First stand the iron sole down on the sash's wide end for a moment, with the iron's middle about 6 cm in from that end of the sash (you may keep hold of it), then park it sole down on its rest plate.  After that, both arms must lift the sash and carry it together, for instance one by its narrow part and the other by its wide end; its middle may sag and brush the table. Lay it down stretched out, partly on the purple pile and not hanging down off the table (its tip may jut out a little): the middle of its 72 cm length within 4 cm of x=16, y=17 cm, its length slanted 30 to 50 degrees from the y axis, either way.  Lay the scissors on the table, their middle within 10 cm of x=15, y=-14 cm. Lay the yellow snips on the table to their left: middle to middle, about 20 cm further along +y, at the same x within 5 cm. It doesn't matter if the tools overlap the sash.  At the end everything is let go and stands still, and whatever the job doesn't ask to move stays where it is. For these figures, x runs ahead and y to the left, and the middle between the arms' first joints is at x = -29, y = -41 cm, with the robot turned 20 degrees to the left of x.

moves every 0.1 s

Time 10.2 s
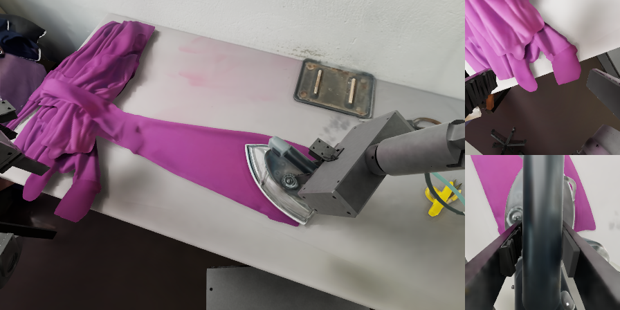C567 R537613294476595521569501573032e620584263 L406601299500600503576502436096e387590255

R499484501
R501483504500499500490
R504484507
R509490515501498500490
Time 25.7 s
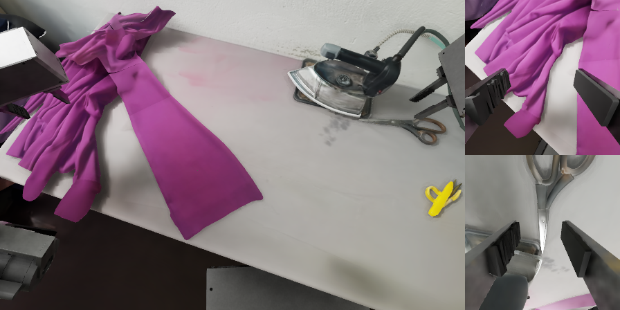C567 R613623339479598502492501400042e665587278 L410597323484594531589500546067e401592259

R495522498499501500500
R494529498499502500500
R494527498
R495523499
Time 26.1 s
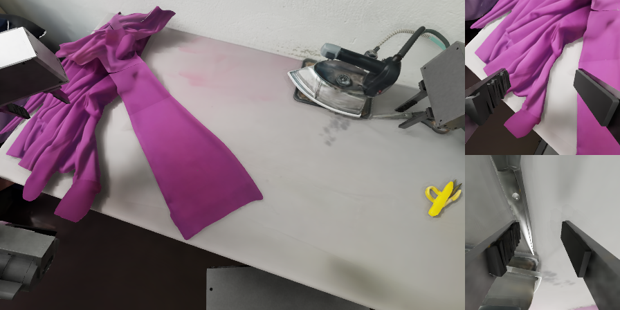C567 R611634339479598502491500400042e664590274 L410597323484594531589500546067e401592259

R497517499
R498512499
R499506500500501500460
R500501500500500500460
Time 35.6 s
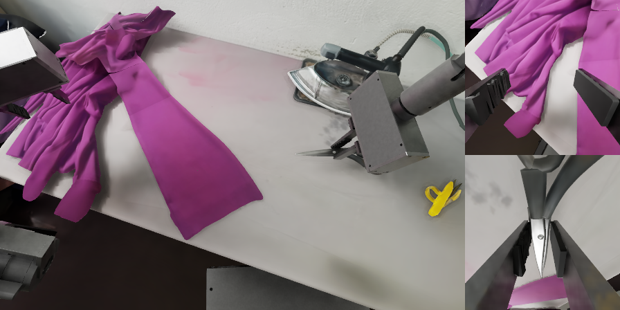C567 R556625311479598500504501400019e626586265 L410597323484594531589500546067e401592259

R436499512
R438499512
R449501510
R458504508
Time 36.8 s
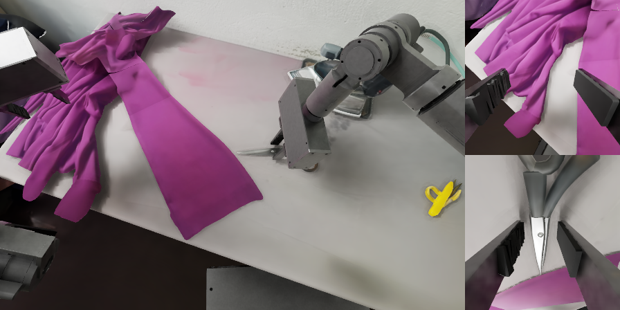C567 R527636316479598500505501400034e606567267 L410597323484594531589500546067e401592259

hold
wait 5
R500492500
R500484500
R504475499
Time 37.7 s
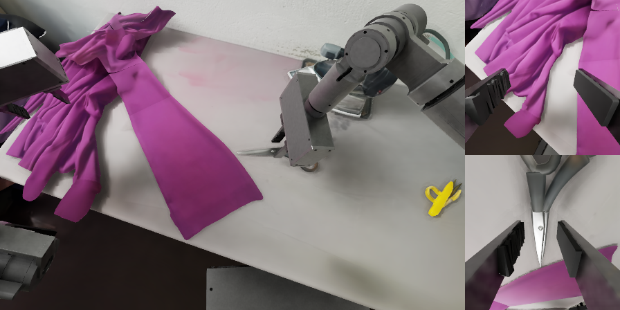C567 R527631316479598499505501400034e607568268 L410597323484594531589500546067e401592259

R509468499500499501500
R522478497499497502500
R533488494499495503500
R545497492498493505504
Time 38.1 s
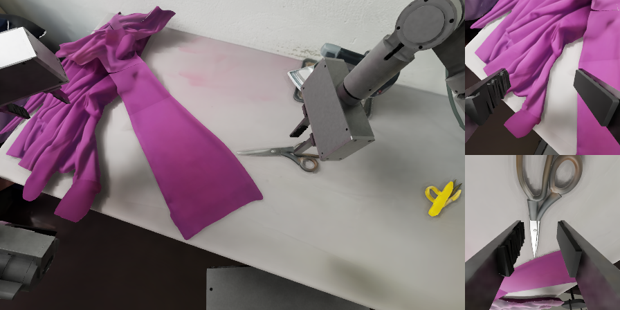C567 R539622314475597496512499401035e615575268 L410597323484594531589500546067e401592259

R554502489498491506500
R558504489498491505500
R559503489498492505500
R560503489498492506505
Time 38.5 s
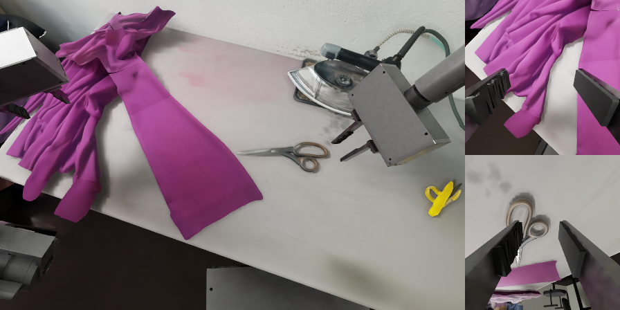C567 R564622309468594489527498404039e634589266 L410597323484594531589500546067e401592259

R559503490498491506505
R559503489498491505500e539518491
R559502489498491505500e538515491
R558502489497491506506
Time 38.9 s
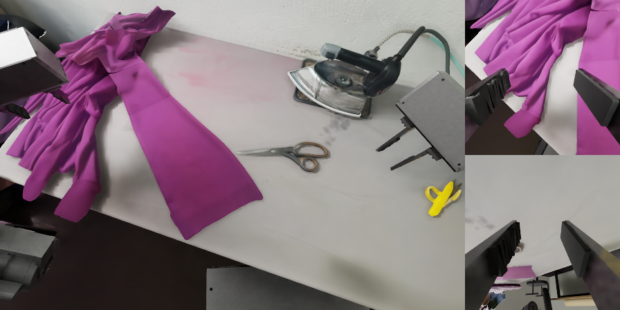C567 R590622305462590480541497409044e653597263 L410597323484594531589500546067e401592259

R559502489497491506506
R558501489498491505500
R559501489498492505500
R558502489498492506505
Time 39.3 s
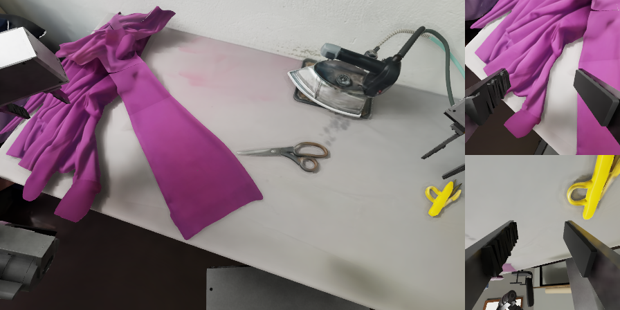C567 R615622300457585470554498416049e672600261 L410597323484594531589500546067e401592259

R557502489498491505505
R549501491498493504500
R540501493499495504500
R529501494499495503500
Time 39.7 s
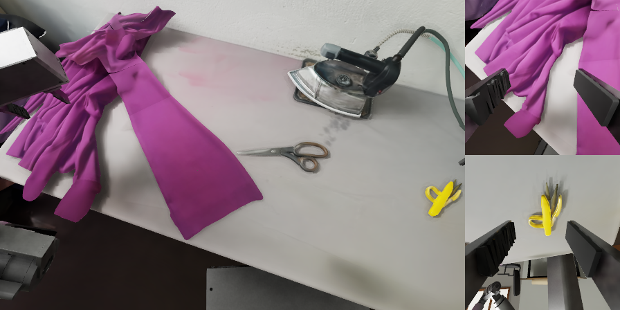C567 R635623297455582463563500423052e686599258 L410597323484594531589500546067e401592259

R521500496499497502500
R511500499
R503500500
hold
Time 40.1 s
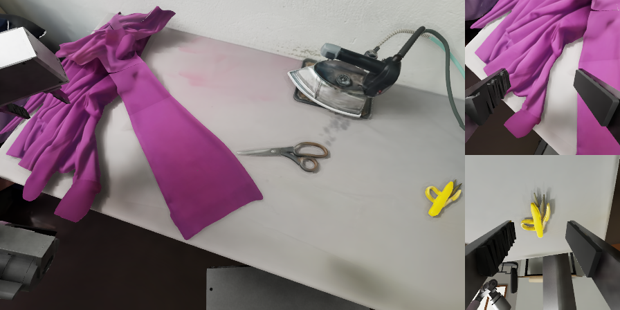C567 R639623297455581462565500424052e689599258 L410597323484594531589500546067e401592259

hold
R497506497
R494511495500499499500
R490519491
R486525489500498500500
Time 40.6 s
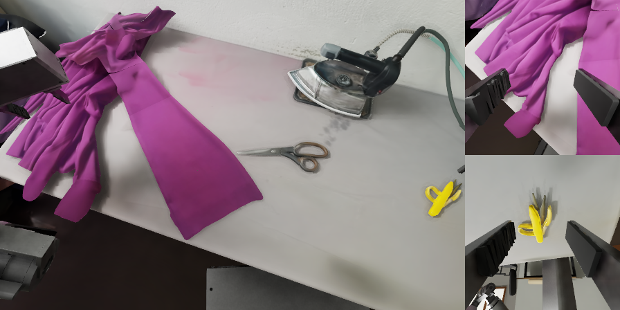C567 R636629294456581462566500424052e688601254 L410597323484594531589500546067e401592259

R488523489
R490519490
R492514492
R494510495
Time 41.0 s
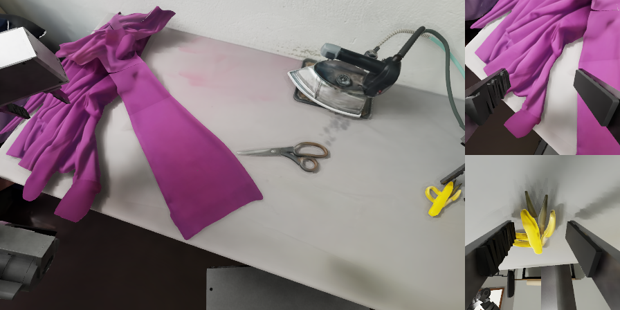C567 R632636290456581461566500425052e687604250 L410597323484594531589500546067e401592259

R497505498500500500460
R500501499500500500460
R500500499500500500471
R500500499500500500471
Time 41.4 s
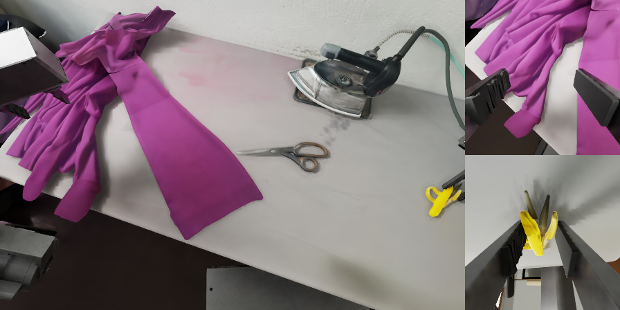C567 R631637290456581461566500425030e687604249 L410597323484594531589500546067e401592259

R500500500500500500471
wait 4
R500491500
R500482500
R493475502500502500490
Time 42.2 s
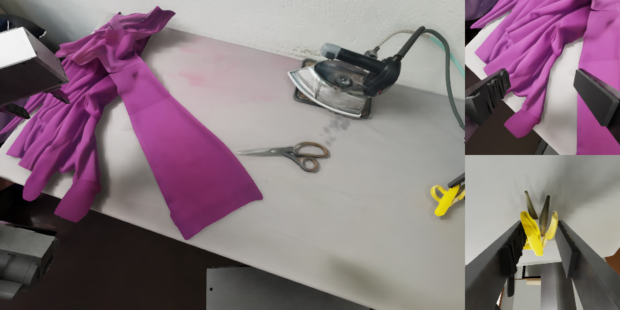C567 R631632290456581461566500425030e685604251 L410597323484594531589500546068e401592259

R486471505500503500490
R471481510501507500490
R457491514502511499490
R447496515502512499490
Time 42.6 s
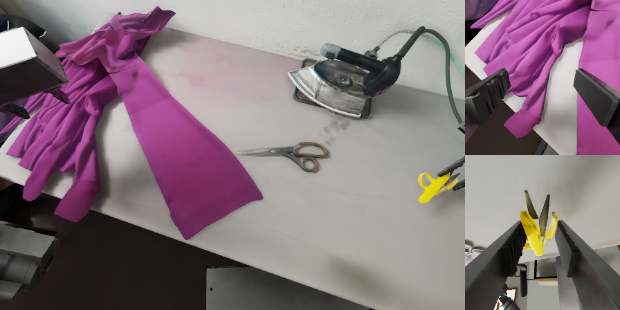C567 R616625294452582469555500417030e675603254 L410597323484594531589500546068e401592259

R441498517501513500490
R440498517501514500490
R439499517502514500490
R439499516501514500490
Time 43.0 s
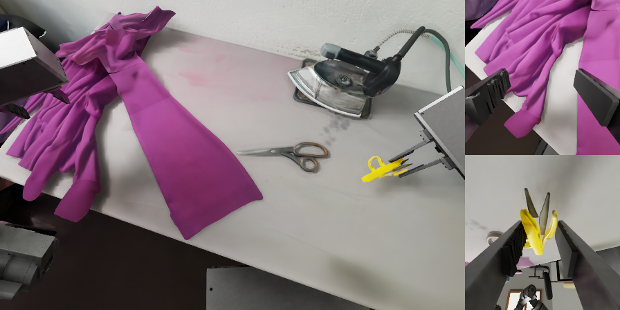C567 R589625302447583482535502406030e657603253 L410597323484594531589500546068e401592259

R439498516501514500490
R438498517501514500490
R439498516501514501490e454491494
R438497516501513502490e455490492
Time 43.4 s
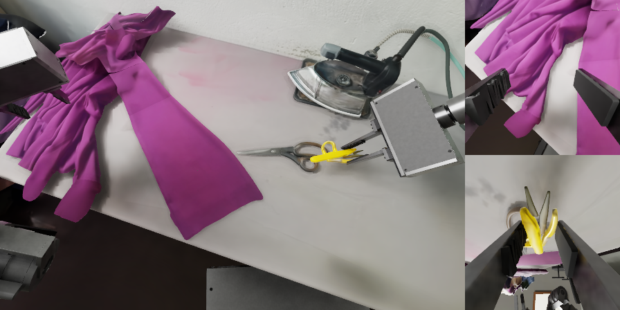C567 R562625309445583496512504401030e638600251 L410597323484594531589500546068e401592259

R439498516500513503490
R439499516500514503490
R439498515500513503490
R439497515500513504490
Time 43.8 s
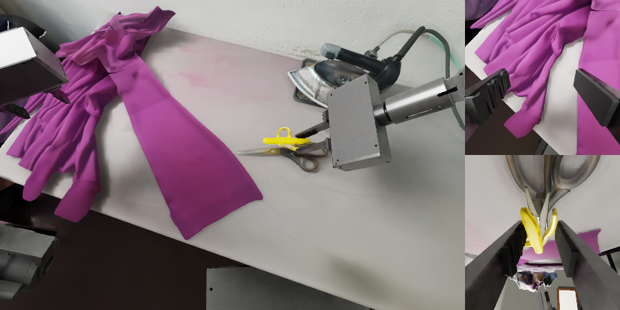C567 R535624317441580509490504401030e622594248 L410597323484594531589500546068e401592259

R440497516500514505490
R439498516500513505490
R439498516500513505490
R440497516500513505490
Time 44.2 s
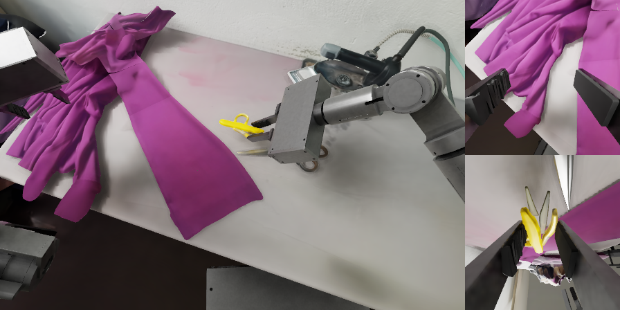C567 R508624324439576523468503405030e608584249 L410597323484594531589500546068e401592259

R441496515500513505490
R451501513500511504490e480469516
R461504510500508503490e485469519
R479514507501504501490
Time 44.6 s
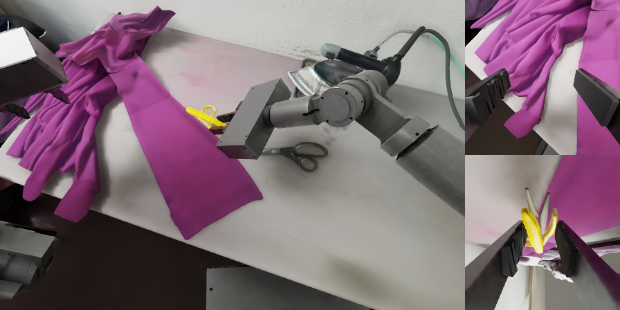C567 R489627329439572532454500411030e600571254 L410597323484594531589500546068e401592259

R492523502
R497521501
R499515500
R500508500500501500514
